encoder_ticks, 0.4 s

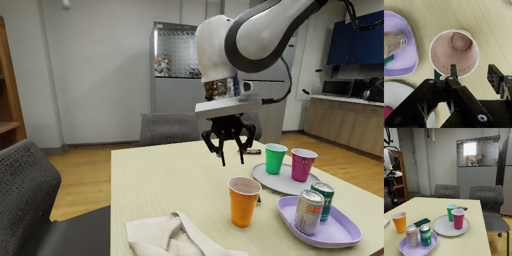R joints -36 26 59 -126 -38 122 78, 476 154 190, -10 -20 -97, 51 83 -22, 44. Camera 94 444 403, 88 -39 -26, -40 -92 3
1634,2344,2723,617,1615,3436,2932,44

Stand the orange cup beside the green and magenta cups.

1699,2402,2687,680,1593,3383,2941,44
